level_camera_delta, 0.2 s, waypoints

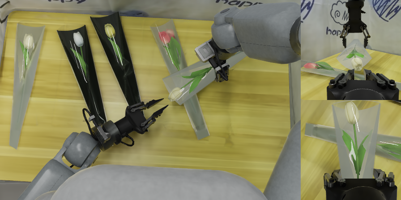R 187 1030 349, 0 100 0, -54 0 84, 78. L 39 1020 237, 81 24 54, 56 0 -83, 25. Camera 1122, 0 97 24, 100 0 0

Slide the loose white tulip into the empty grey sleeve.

R500500500500500500497 L505502506500500500487
